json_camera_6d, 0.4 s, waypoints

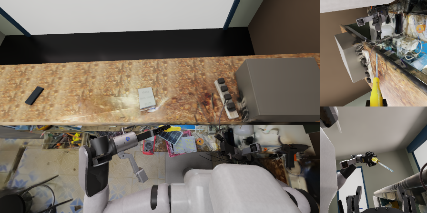R 291 191 706, -79 -40 -47, 10 -84 54, 70. L 24 89 588, 84 -23 49, -44 23 87, 25. Camera 1074, -6 -35 -94
{"right": {"position": [0.291, 0.191, 0.706], "rotation": [0.610, -0.380, -0.696, 0.096, -0.835, 0.541], "gripper": 0.070}, "left": {"position": [0.024, 0.089, 0.588], "rotation": [0.308, 0.947, -0.092, -0.439, 0.227, 0.869], "gripper": 0.025}}

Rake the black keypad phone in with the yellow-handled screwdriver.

{"right": {"position": [0.291, 0.191, 0.707], "rotation": [0.612, -0.383, -0.692, 0.092, -0.835, 0.543], "gripper": 0.070}, "left": {"position": [-0.085, -0.017, 0.625], "rotation": [0.681, 0.708, -0.189, -0.362, 0.549, 0.753], "gripper": 0.000}}
